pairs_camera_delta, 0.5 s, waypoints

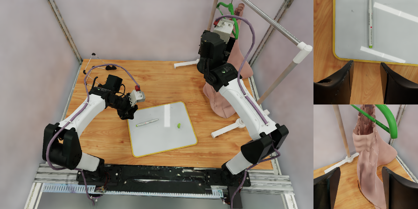R 246 -238 767, 44 -71 56, 90 36 -25, 60. L -125 43 941, 60 27 76, 29 81 -51, 39. Camera 963, -1 -53 -85

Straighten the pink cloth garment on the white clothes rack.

R: position x=-1 y=-3 z=+1 rotation rx=+0.4 ry=+0.3 rz=+0.7 grip=+1 | L: position x=+1 y=+0 z=+1 rotation rx=+0.2 ry=-0.3 rz=-0.2 grip=+1
